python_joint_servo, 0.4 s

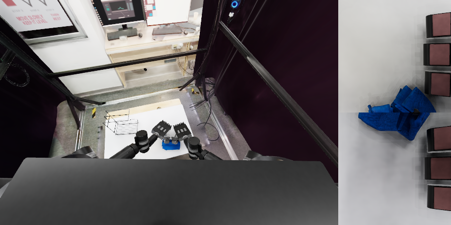R joints 120 -104 -145 -36 -57 27 82, 434 -64 29, 7 75 -65, 65 -53 -54, 37, tips -24 93 159, -31 128 156, -37 149 133, -35 169 108. L joints 58 102 139 33 50 -9 115, 443 52 29, -17 -74 -65, -77 -31 55, 37, tips -22 -99 157, -31 -133 150, -37 -155 128, -37 -174 102. Torso joints 17. Base. Camera 115 0 1028, 51 1 -86, 1 -100 -1
right.servo_j([2.092, -1.807, -2.531, -0.622, -0.987, 0.469, 1.434])
right.gripper.move(0.037)
right.move_thumb(-0.024, 0.093, 0.159)
right.move_index(-0.031, 0.128, 0.156)
right.move_middle(-0.037, 0.149, 0.133)
right.move_ring(-0.035, 0.169, 0.108)
left.servo_j([1.014, 1.772, 2.421, 0.580, 0.865, -0.162, 1.999])
left.gripper.move(0.037)
left.move_thumb(-0.022, -0.099, 0.157)
left.move_index(-0.031, -0.133, 0.150)
left.move_middle(-0.037, -0.155, 0.128)
left.move_ring(-0.037, -0.174, 0.102)
torso.move(0.017)
base.move(0.000, 0.000, 0.000)

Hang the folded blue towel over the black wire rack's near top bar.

right.servo_j([2.107, -1.816, -2.540, -0.596, -0.992, 0.464, 1.457])
right.gripper.move(0.030)
right.move_thumb(-0.023, 0.093, 0.159)
right.move_index(-0.033, 0.121, 0.150)
right.move_middle(-0.039, 0.141, 0.126)
right.move_ring(-0.037, 0.162, 0.102)
left.servo_j([0.997, 1.780, 2.416, 0.550, 0.848, -0.150, 2.005])
left.gripper.move(0.031)
left.move_thumb(-0.021, -0.099, 0.157)
left.move_index(-0.032, -0.127, 0.146)
left.move_middle(-0.039, -0.149, 0.123)
left.move_ring(-0.038, -0.167, 0.097)
